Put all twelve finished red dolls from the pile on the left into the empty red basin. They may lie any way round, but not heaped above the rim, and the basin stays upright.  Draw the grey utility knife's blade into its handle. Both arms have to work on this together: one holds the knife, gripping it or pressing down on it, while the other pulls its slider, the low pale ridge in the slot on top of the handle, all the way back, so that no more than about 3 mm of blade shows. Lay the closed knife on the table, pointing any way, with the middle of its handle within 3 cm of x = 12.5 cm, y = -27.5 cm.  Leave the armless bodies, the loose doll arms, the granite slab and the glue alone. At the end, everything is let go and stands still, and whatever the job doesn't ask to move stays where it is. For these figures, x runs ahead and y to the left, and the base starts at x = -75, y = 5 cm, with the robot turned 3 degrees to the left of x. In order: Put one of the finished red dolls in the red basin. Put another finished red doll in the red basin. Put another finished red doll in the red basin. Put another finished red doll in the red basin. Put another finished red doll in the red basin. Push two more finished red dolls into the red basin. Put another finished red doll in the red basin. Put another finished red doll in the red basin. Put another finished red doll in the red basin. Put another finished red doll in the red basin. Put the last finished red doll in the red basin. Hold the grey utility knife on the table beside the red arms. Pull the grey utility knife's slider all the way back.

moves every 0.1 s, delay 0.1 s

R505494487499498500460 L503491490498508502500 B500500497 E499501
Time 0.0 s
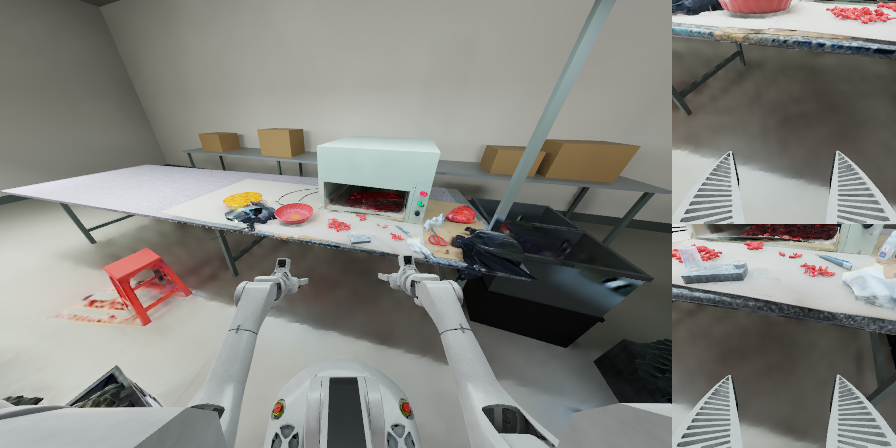C530 R562662411503562579600498498119e547604261 L445667407502566575600500497119e429603264 E500530

R510488474498495499460 L506481481496516505500
R519482455495491499473 L505476474494524508500
R524478443494488498500 L505475472492528509500
R528475438493486497500 L499473475492529510500
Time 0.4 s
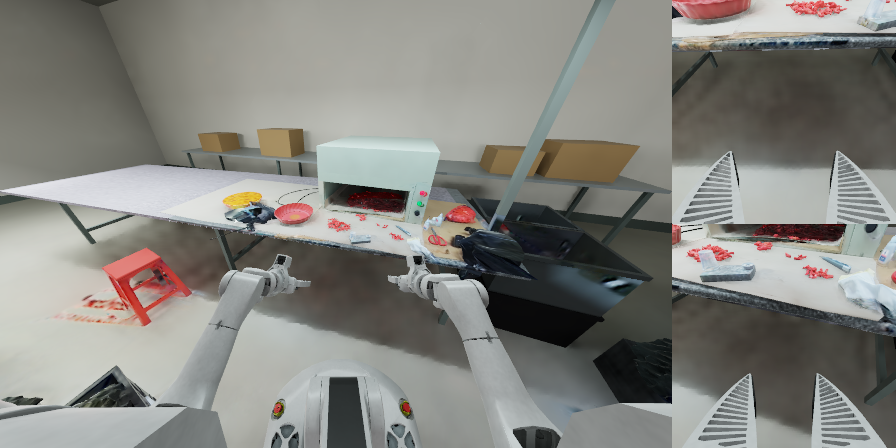C530 R566655399495564576600498508073e556605254 L450660399517571568595505470119e416598265 E500530

R526476437492484497500 L496472478493529510500
R527475438492483496500 L495473480494529511500
R526476437491482496500 L495473482494529511500
R525476437491483496500 L496471485494529510500
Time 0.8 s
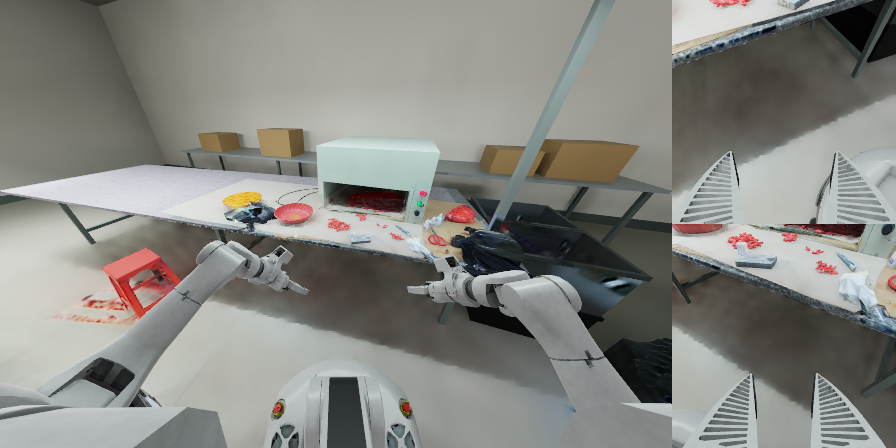C530 R575643375480572567595498530072e582601243 L453651387534582547573510432119e393579276 E500530

R525477437492483495500 L494469487494528510500
R523479436492484496500 L495467487495528509500
R521480437492485497500 L495465489496529509500
R515486449494489498500 L498464487496529509500
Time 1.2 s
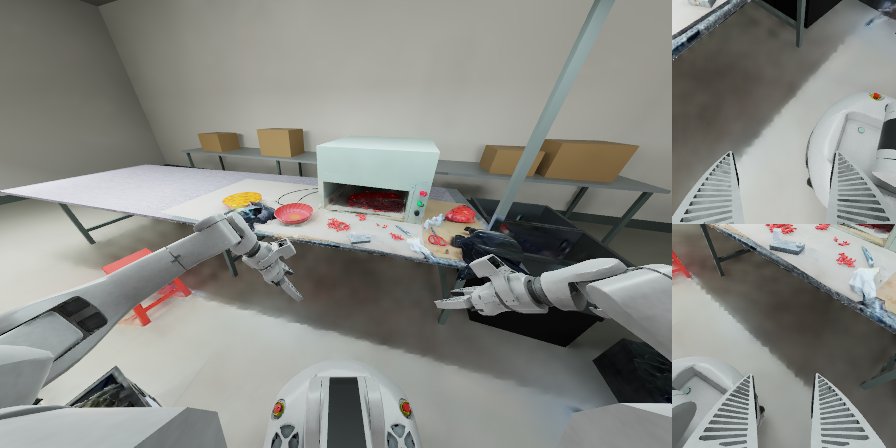C530 R586631351470578554586497551072e604586231 L455642377538590521536506407119e385556289 E500530

R509492460495493499500e517471472 L501461486496529509500e503448529
R503498477497497500500e510481483 L503464487497524507500e503443526
R500504490 L501460494499518505500
R499502498 L499472503501509503500
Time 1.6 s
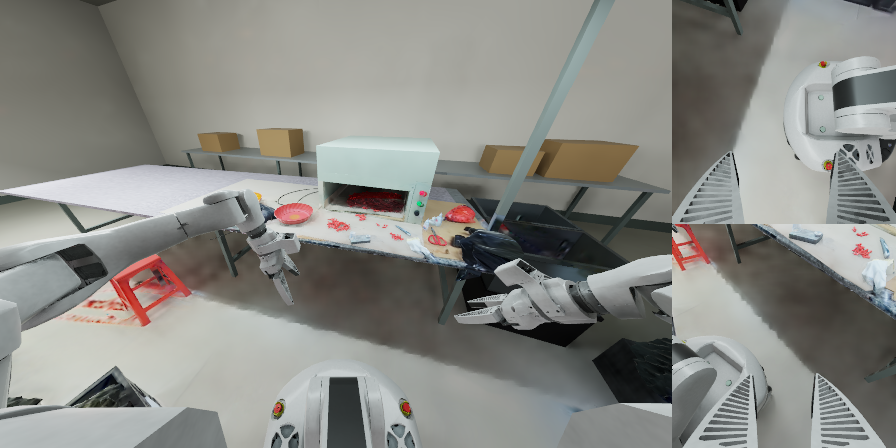C530 R589628338467581548582499558072e611576222 L456633367532595498498499400119e386539298 E500530

L499483509502502501500
L499496502
hold
hold
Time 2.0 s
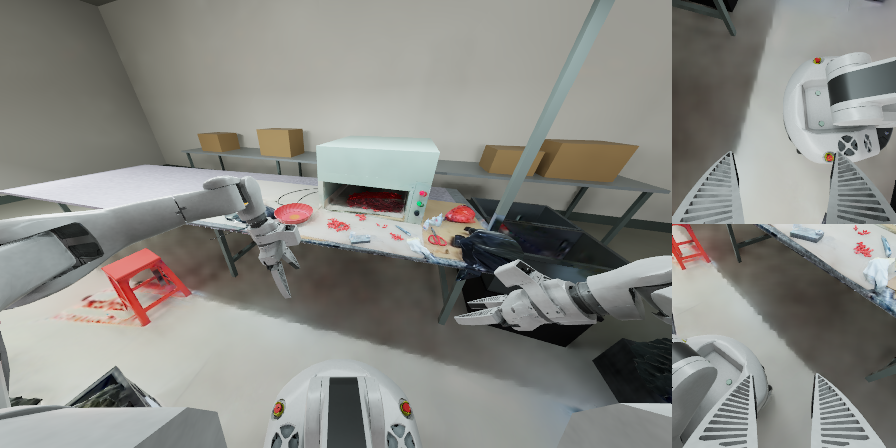C530 R589628338467582548582499558072e611576221 L456627368530596498493501400119e386531301 E500530

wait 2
Le500485501
Le501470504
L499491510503500500500e503462504
L499491509e505460504
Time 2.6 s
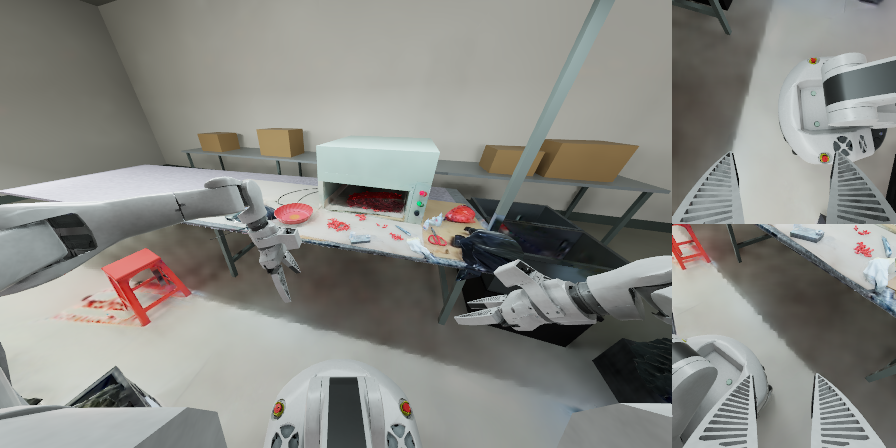C530 R589628338467582548582499558072e611576221 L456629366529596496492498400119e387525302 E500530

L500490510503499499500e508458504
L503488512503498498500e511455504
L503486513503498498500e514453505
L500490510503498498500e518451505
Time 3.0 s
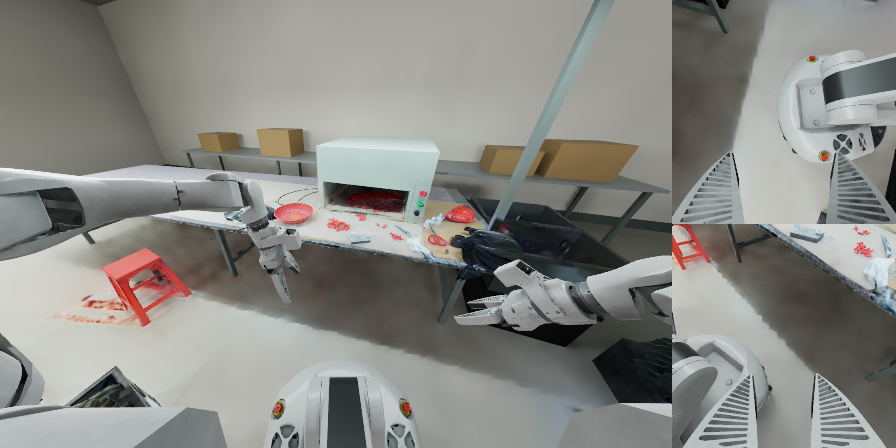C530 R589628338467582548582499558072e611576221 L456629367529596496491499400119e390515304 E500530

L496497503e522449506
L495497503
L493496505501497500500e517462503
L493501501500497500500e516466504
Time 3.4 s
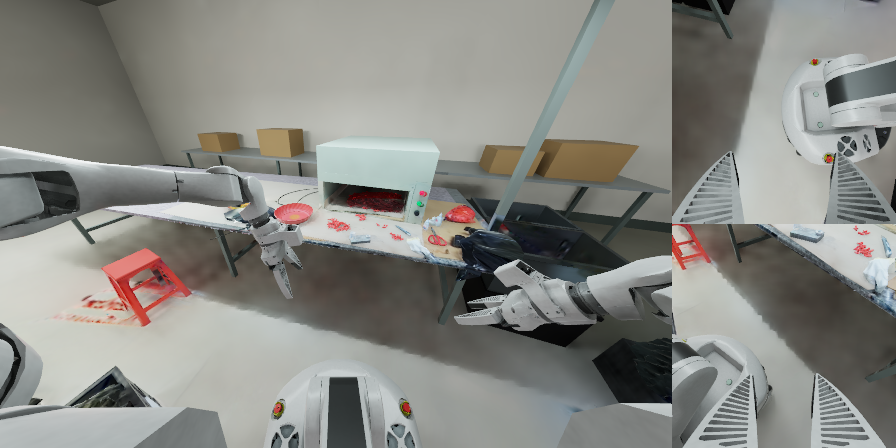C530 R589628338467582548582499558072e611576221 L458627367530595497490500400119e392509305 E500530

L493498504501497500500
L491496506501496500500
L490500503500496500500e507481500
L490502501500496500500e507482500
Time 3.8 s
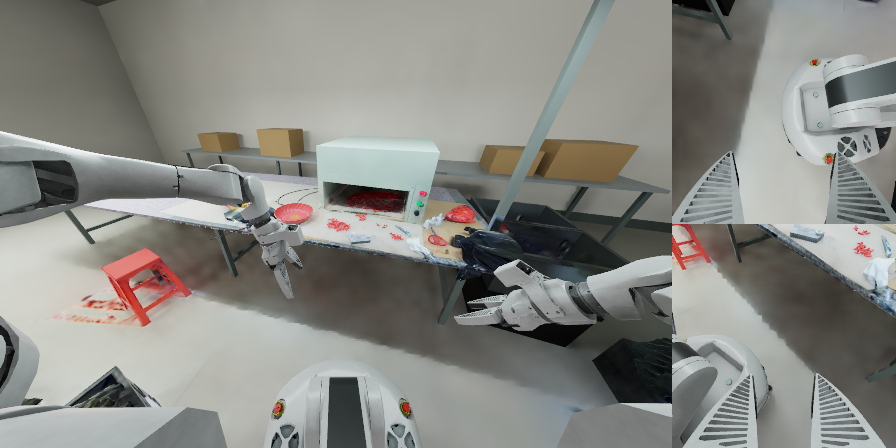C530 R589628338467582548582499558072e611576221 L458627367530595497490500401119e394505306 E500530

L490498504501496500500
L489499503500496500500
L489501501500496500500
L488503500500497501500
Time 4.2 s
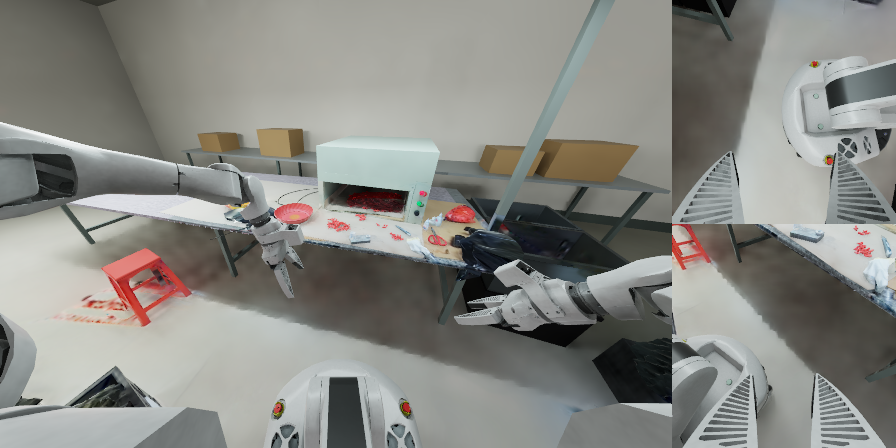C530 R589628338467582548582499558072e611576221 L459626369531595498490501400119e396503306 E500530

L488506496499498502500
L491506495
L495504496
L496503497
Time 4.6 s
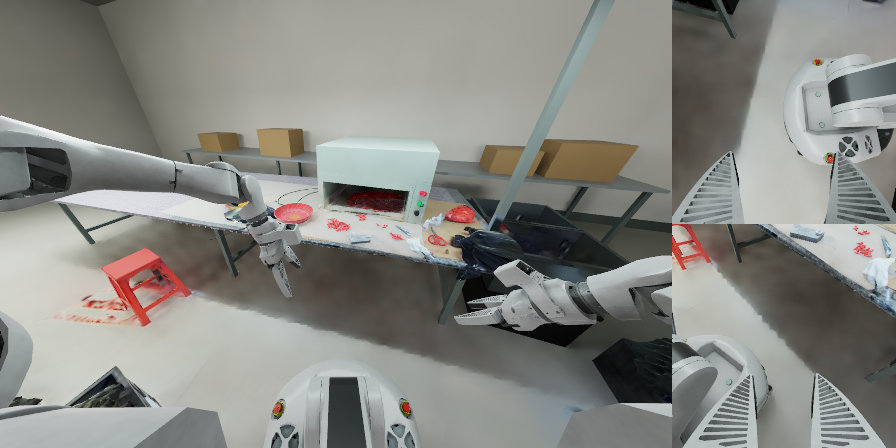C530 R589628338467582548582499558072e611576221 L457626369530595499492501400119e396501306 E500530

L498502498
L499502498
L499501499
hold
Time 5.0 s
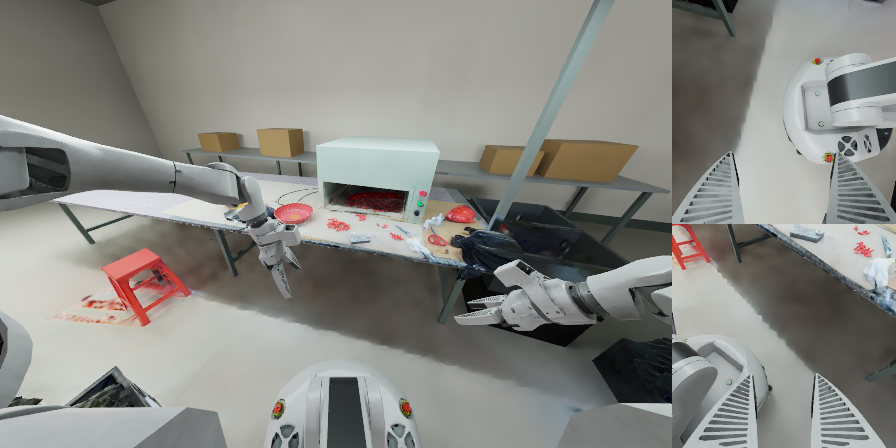C530 R589628338467582548582499558072e611576222 L456627368530595498492501400119e396501306 E500530

hold
B505500500
B510499500
B515498499
B519498499
B520497499
B521497498
B521497498
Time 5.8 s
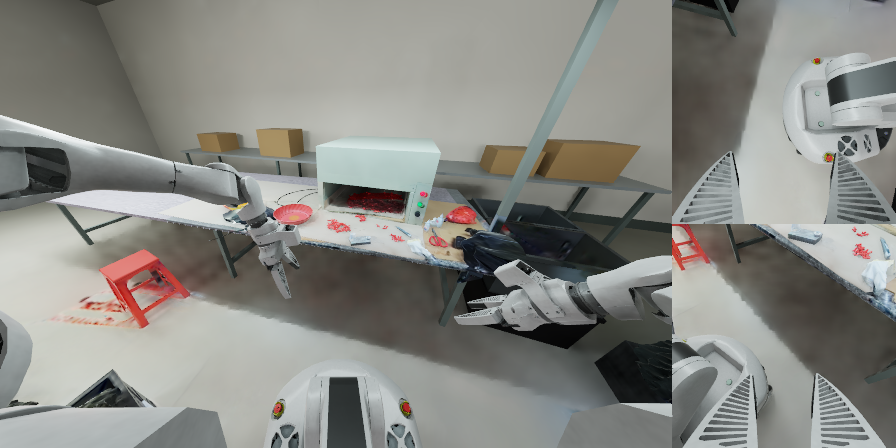C530 R599625338466582547581499559072e623573222 L466624366530595499494501400119e407498303 E500530

B522497498
B522496498
B522496498
B522496498
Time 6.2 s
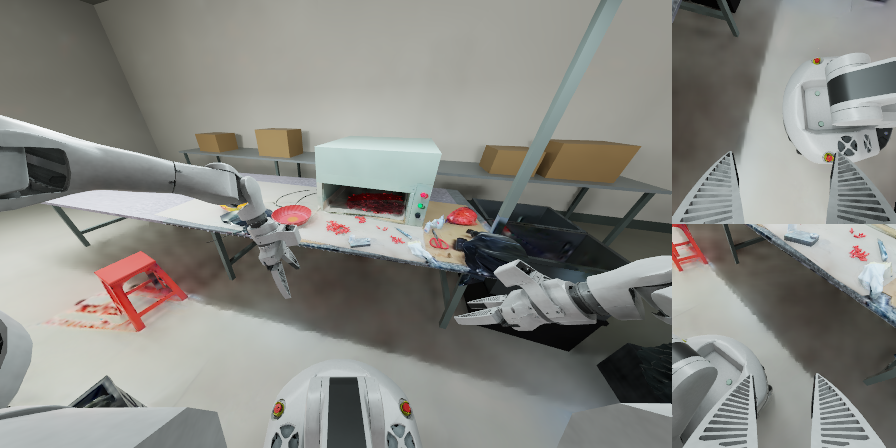C530 R593626337467582547581499558072e615574220 L460625367530595498493501400119e400499305 E500530

B522496499
B522496499
B521496498
B521496498
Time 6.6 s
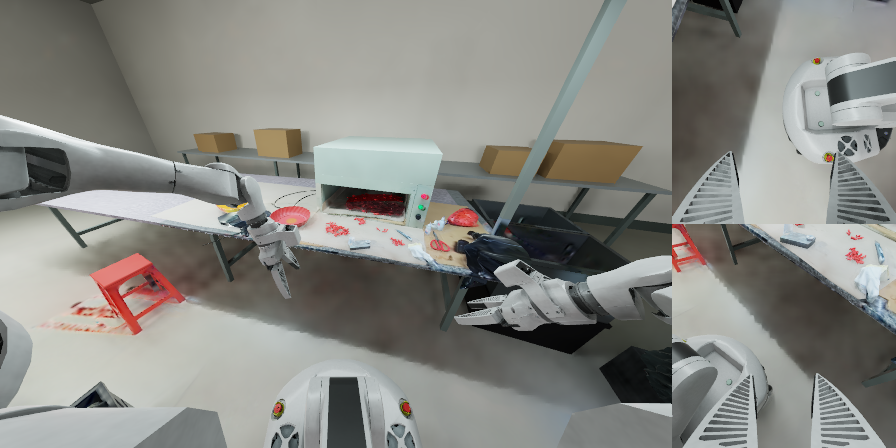C530 R595627340466582547581499559072e618575223 L461626368530595499494501400119e402500305 E500530

B521497498
B522497498
B522497498
B522496498
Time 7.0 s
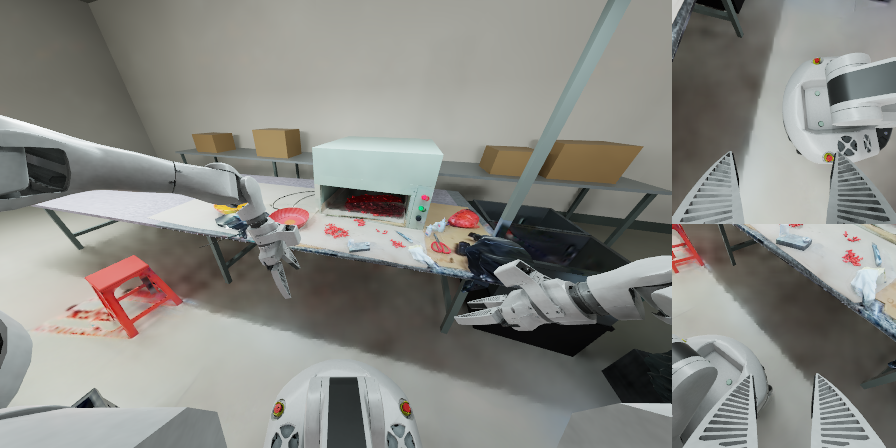C530 R595630338466582547581499559072e619578222 L462629367530595499494501400119e403503304 E500530

B522496498
B522496499
B522496499
B522496498
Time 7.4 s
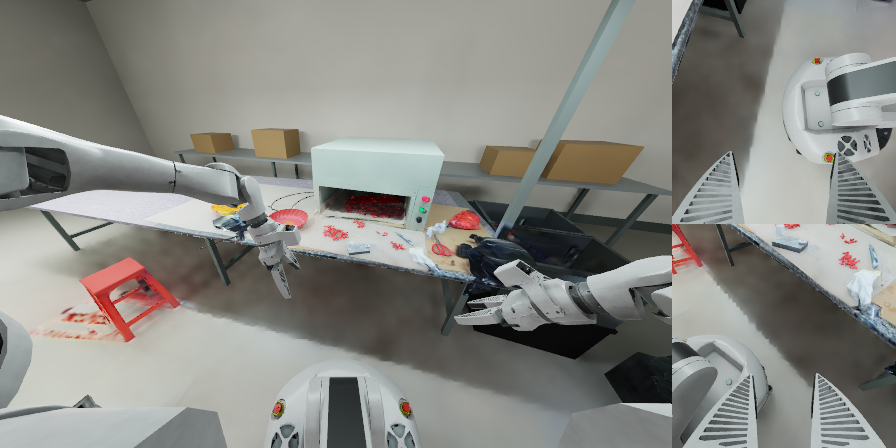C530 R595628341466582547581499559072e619576224 L462627369530595499494501400119e403501306 E500530

B521496498
B521496498
B521496498
B522497498
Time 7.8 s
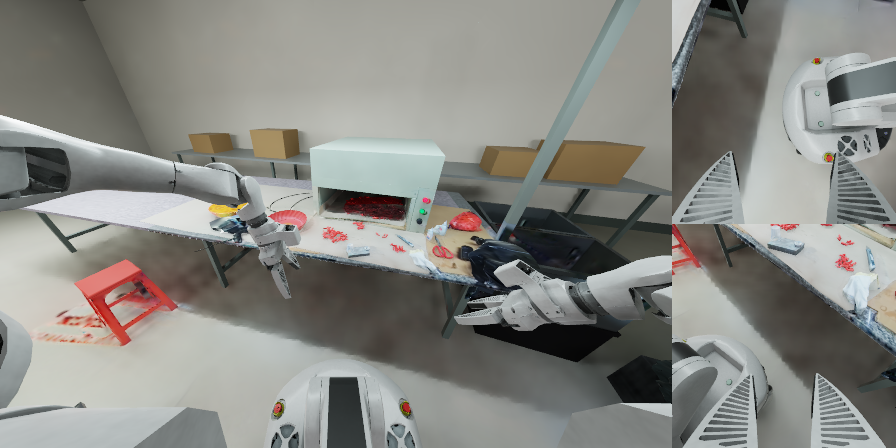C531 R596628340466582547581499559072e619576223 L462627368530595499494501400119e403501305 E500530

B522497499
B522497499
B522496498
B522496498
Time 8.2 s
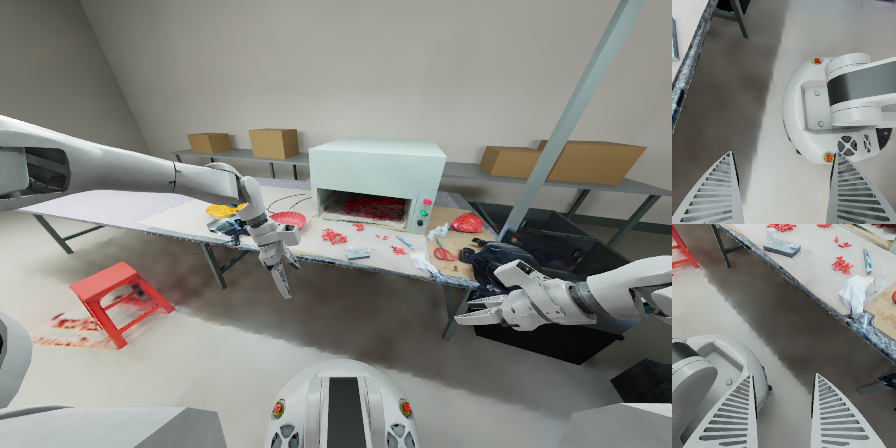C529 R595626341467582547581499558072e617574224 L461625370530595498493501400119e402499308 E500530

B522496498
B522496498
B521496498
B521496498
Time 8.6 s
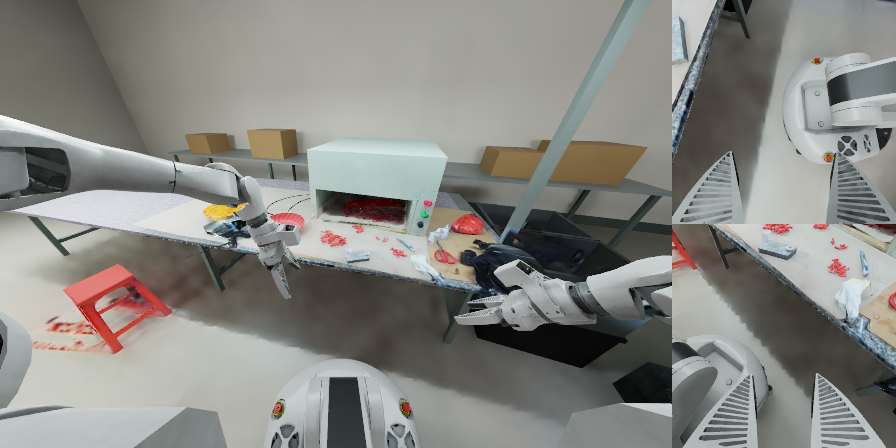C530 R596626340466582547581499559072e619574223 L462625368530595499494501400119e403498305 E500530

B521496498
B522497499
B522497499
B522497498
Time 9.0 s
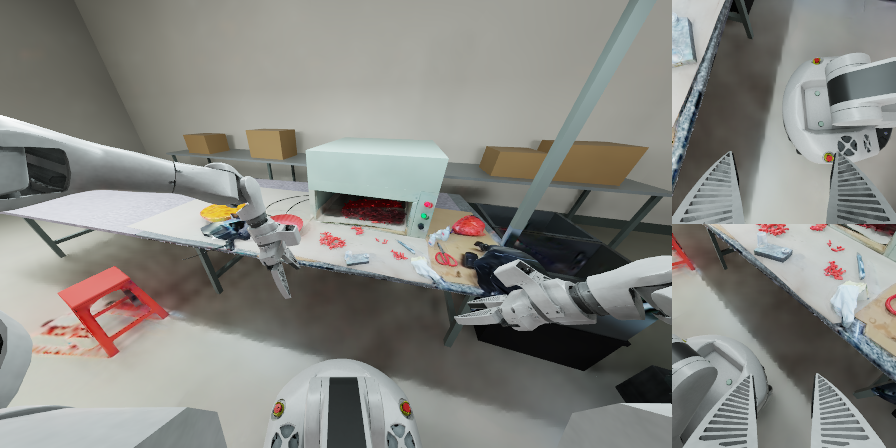C530 R594627341467582547581499559072e617575224 L461626369530595499493501400119e401500307 E500530

B522496498
B522496498
B521496498
B521496498
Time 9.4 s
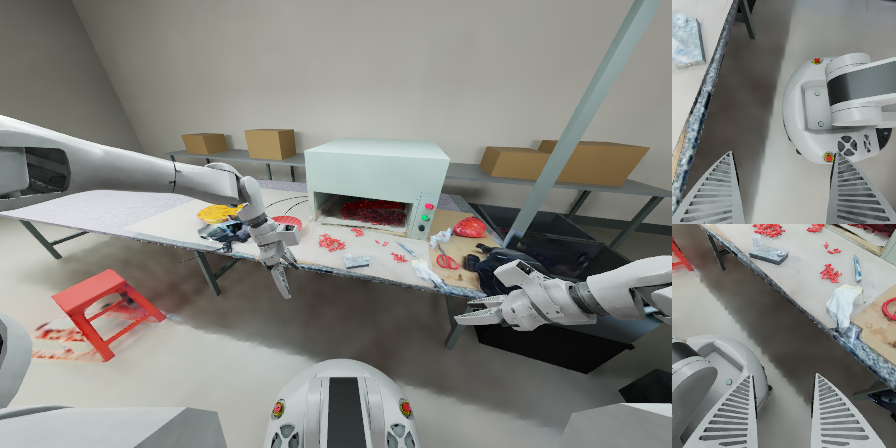C530 R596626341466582547580499560072e621574224 L463625368530595499495501400119e404499304 E500530

B521496498
B522496499
B522496499
B522497498
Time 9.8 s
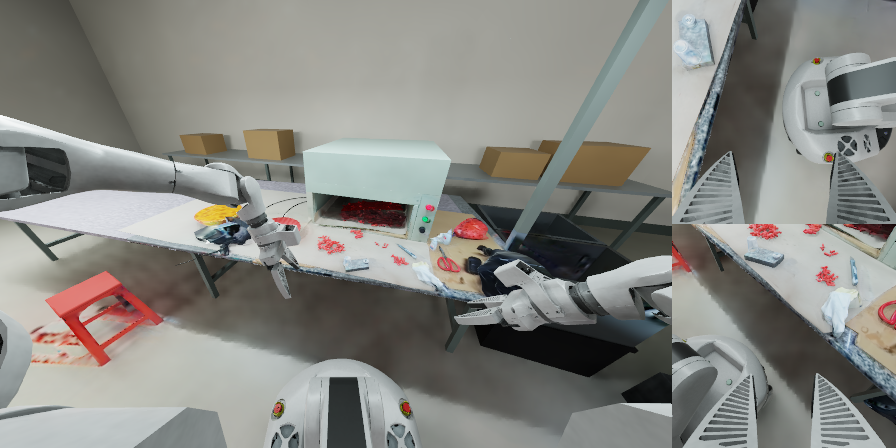C530 R599624338466582547581499559072e623573222 L466623366530595499494501400119e407497303 E500530

B522497498
B522497498
B522496498
B522496498
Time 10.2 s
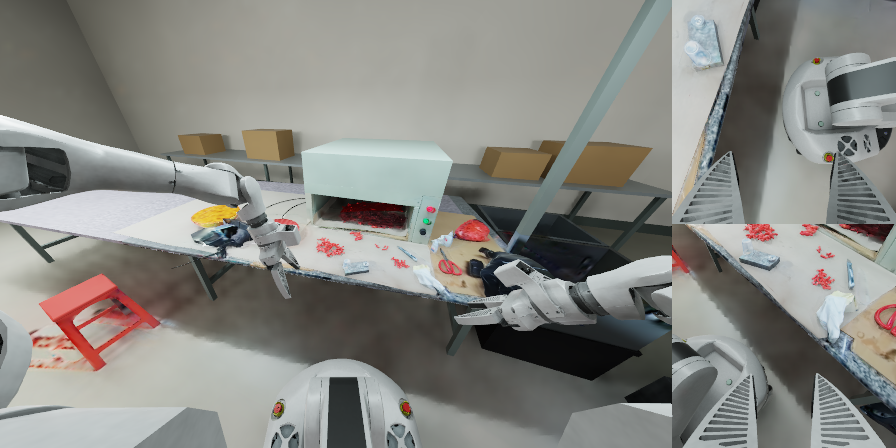C530 R594626341467582547581499559072e617574224 L461625369530595498493501400119e402499307 E500530

B522496498
B522496499
B521496499
B521496498
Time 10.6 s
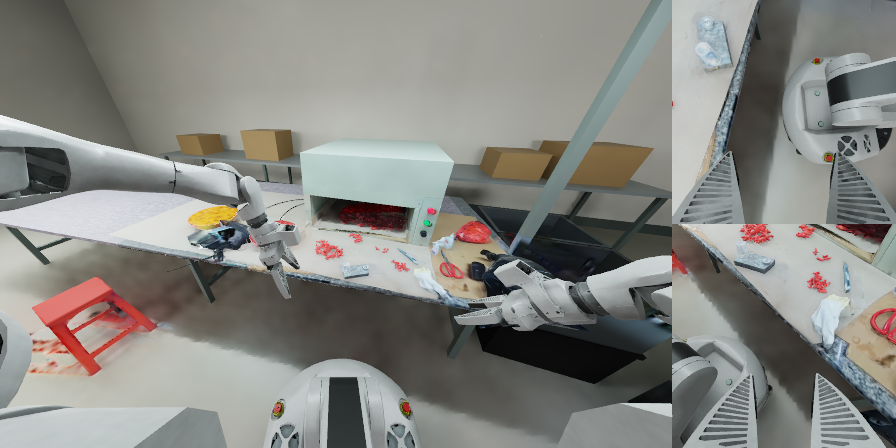C530 R598627337466582547581499559072e621575220 L464626365530595499493501400119e405500303 E500530

B521496498
B522497498
B522497498
B522497498
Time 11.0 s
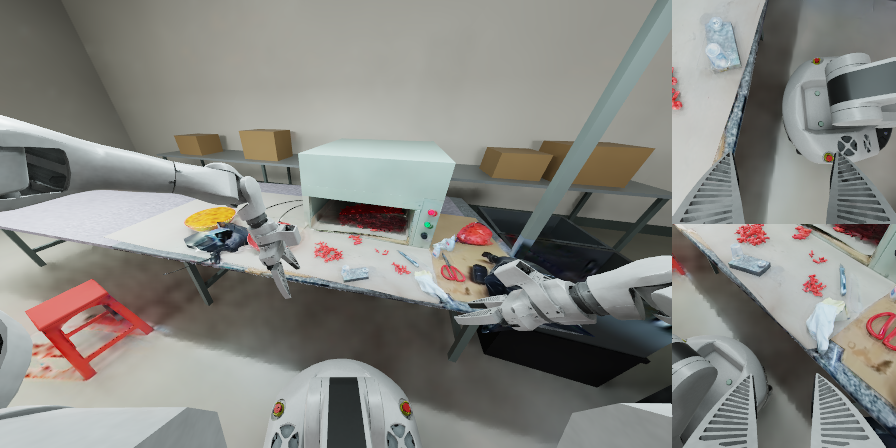C530 R596626343466582547580499560072e621574226 L462625369530595499495501400119e404499305 E500530

B522496498
B522496498
B522496499
B522496499
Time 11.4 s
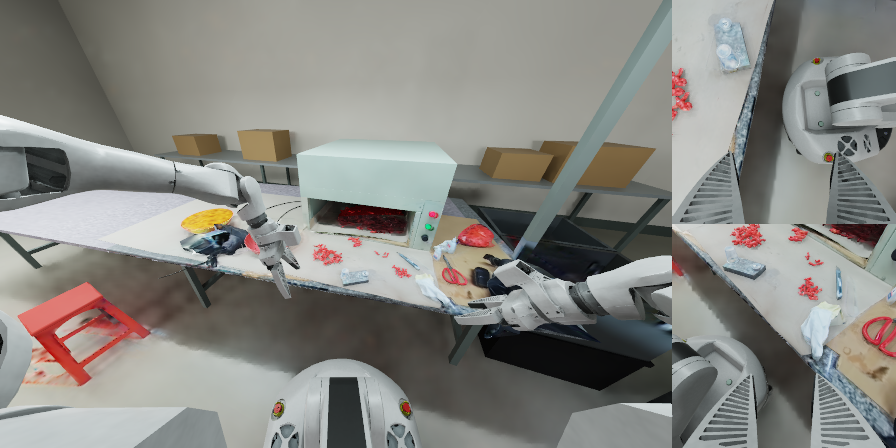C530 R597627341466582547580499560072e621575224 L463626368530595499495501400119e405500305 E500530

B522496498
B521496498
B521496498
B521497498
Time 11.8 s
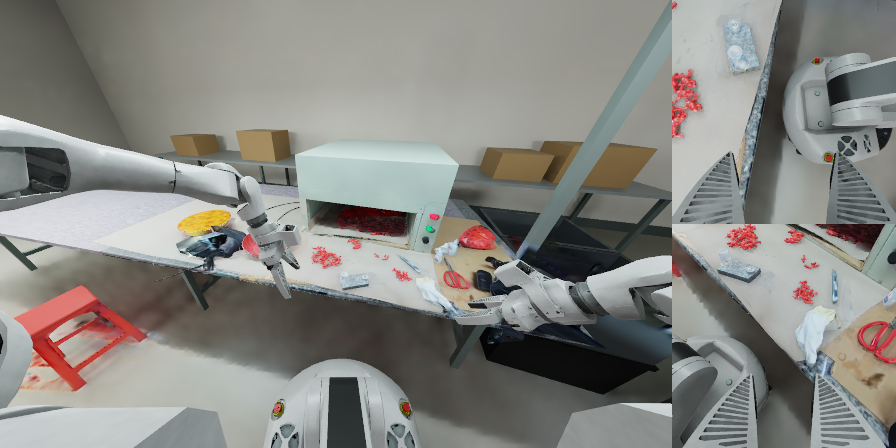C531 R593628339466582547581499559072e617576222 L459627366530595499494501400119e400501303 E500530

B522497499
B522497498
B522496498
B522496498
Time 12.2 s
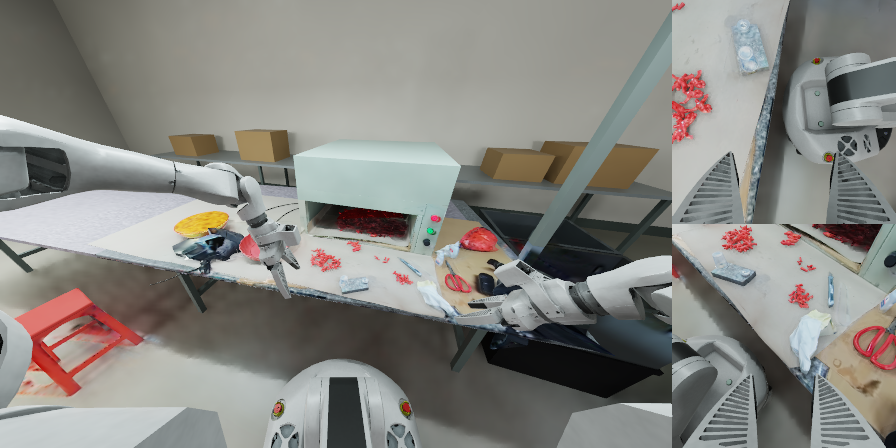C530 R597631341466582547580499560072e622579225 L464630368530595499495501400119e405504305 E500530

B522496498
B522496498
B522496498
B522496499
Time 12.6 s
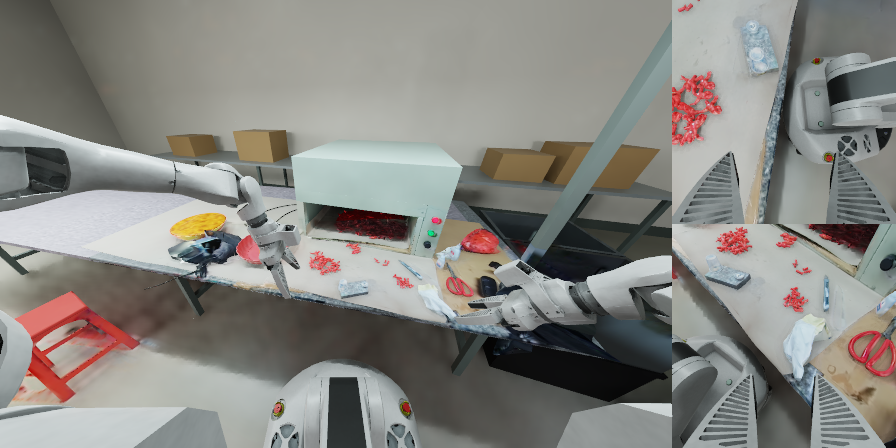C530 R597623338466582547581499559072e620571221 L463622367530595499493501400119e404496304 E500530

B522497499
B522497499
B521497498
B521496498
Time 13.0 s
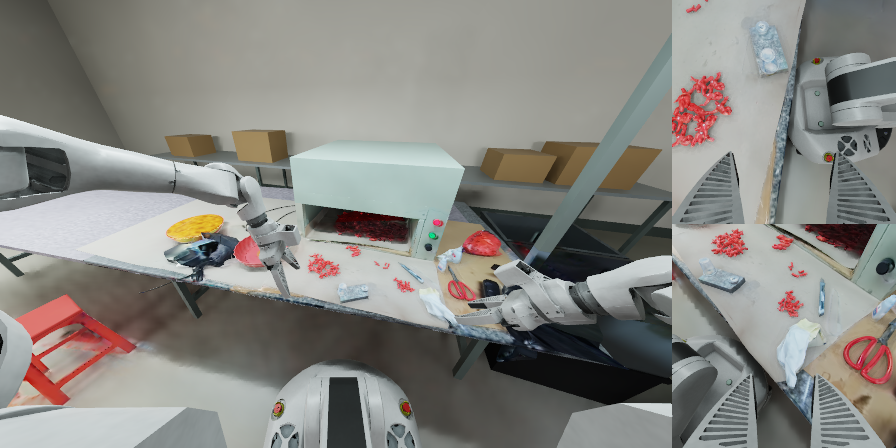C529 R593624339466582547581499559072e617572222 L460623367530595499494501400119e401497303 E500530

B521496498
B522496498
B522496498
B522496498
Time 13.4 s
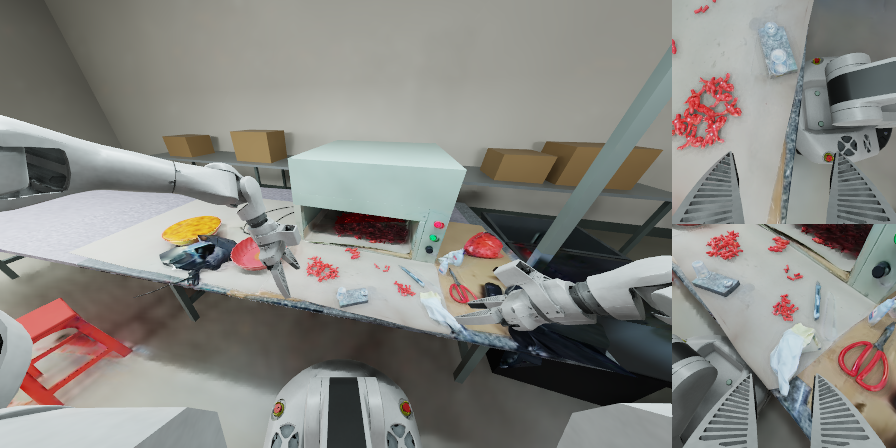C531 R596625338467582547581499558072e619573221 L463624367530595498493501400119e404498304 E500530

B522496498
B522496498
B522497499
B522497499
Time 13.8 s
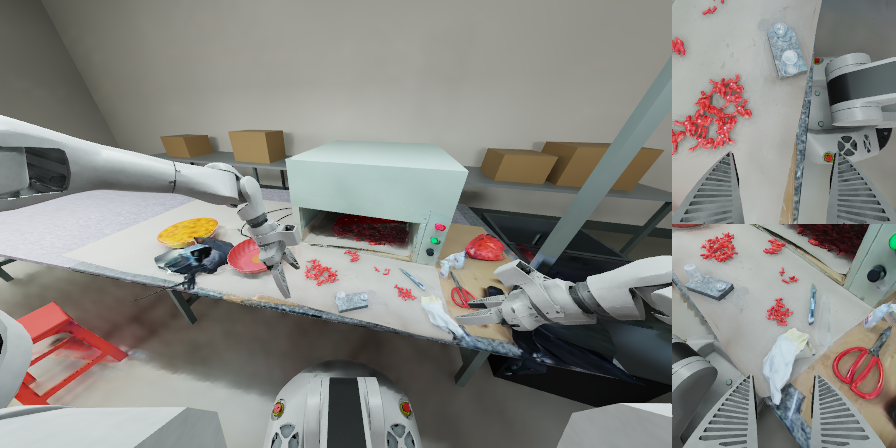C530 R595629338466582547581499559072e618577221 L462628367530595499493501400119e402502304 E500530

B522497498
B522496498
B521496498
B521496498
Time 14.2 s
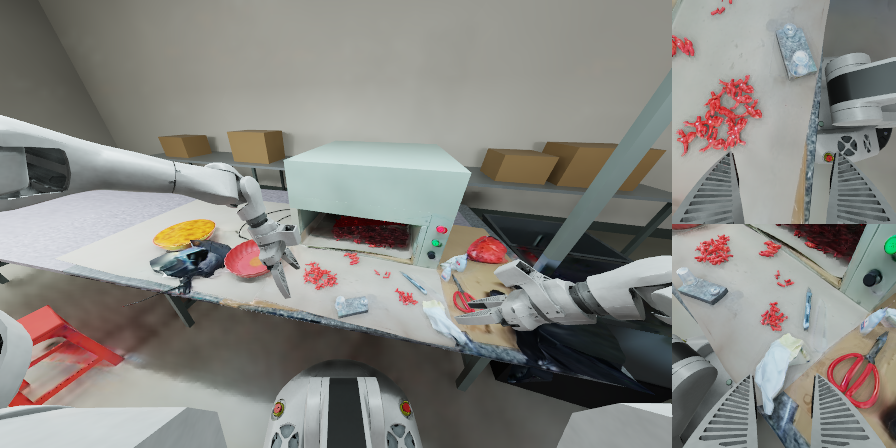C530 R594627341466582547581499559072e618575225 L461626369530595499494501400119e402500306 E500530

B521496498
B522496498
B522497499
B522497499
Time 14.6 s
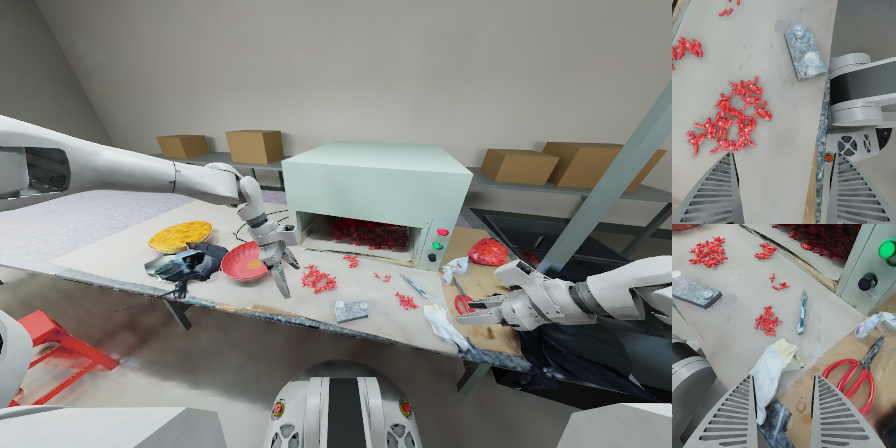C530 R595629339466582547581499559072e618577222 L461628367530595499494501400119e402501304 E500530

B522497498
B522496498
B522496498
B522496498
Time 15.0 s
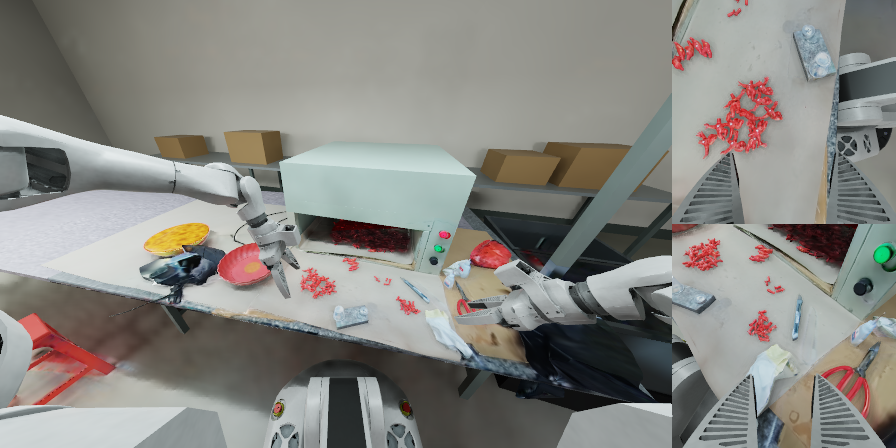C530 R595627341466582547580499560072e620575224 L462626367530595499495501400119e403499304 E500530

B522496498
B522496498
B522496498
B521497499
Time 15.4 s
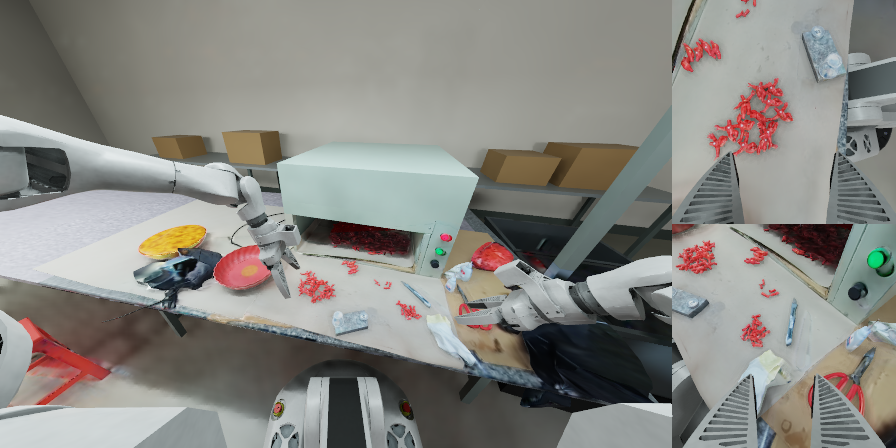C531 R595627340466582547580499559072e619575223 L462626367530595499494501400119e403500304 E500530

B521497499
B521497498
B522496498
B522496498
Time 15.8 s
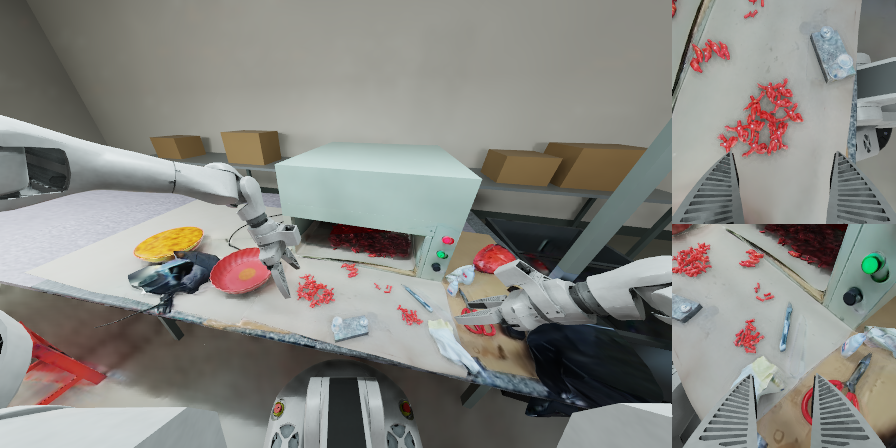C531 R593632334467582548582499558072e614580217 L460631364530595498492501400119e400504302 E500530

B522496498
B517497499
B512497499
B507498499
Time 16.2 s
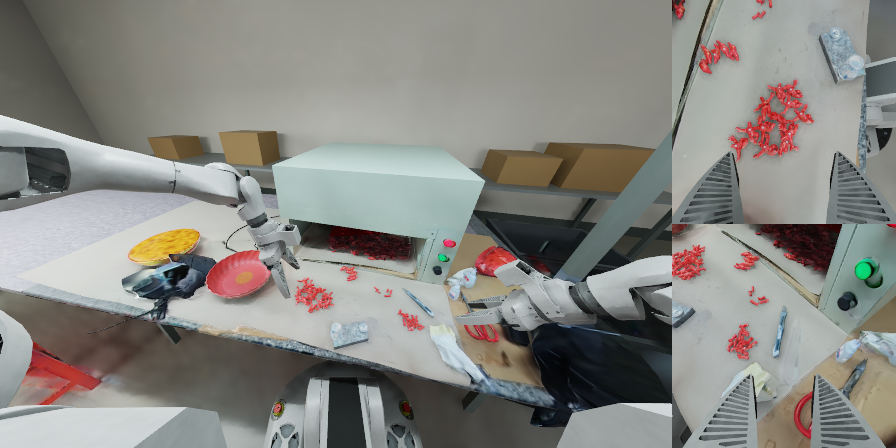C530 R594625341466582547581499559072e618573224 L461624368530595499494501400119e402498305 E500530

hold
hold
hold
hold
L505502492499490501460
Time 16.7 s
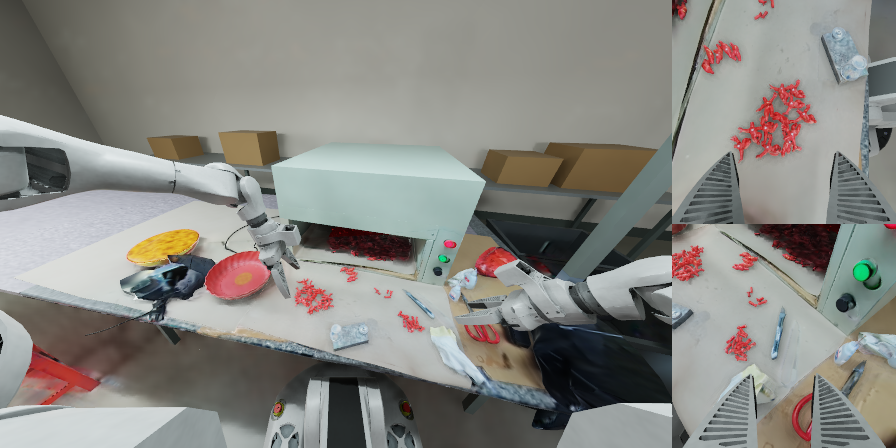C530 R598626341466582547580499560072e623574225 L464625368530595499495501400119e406499304 E500530

L510504483498480502460
L511504479498474504460
L509504480498471505460
L506507478497470506469
